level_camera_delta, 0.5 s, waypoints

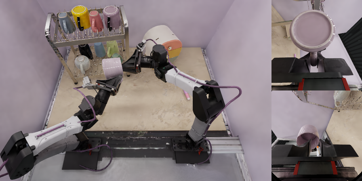R -61 571 457, -98 8 15, 11 98 19, 33. L -77 557 382, 33 -18 93, 2 -98 -19, 17. Camera 858, 0 87 49, 100 -1 0

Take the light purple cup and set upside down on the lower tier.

R571497511498500499501 L458521510497493520484
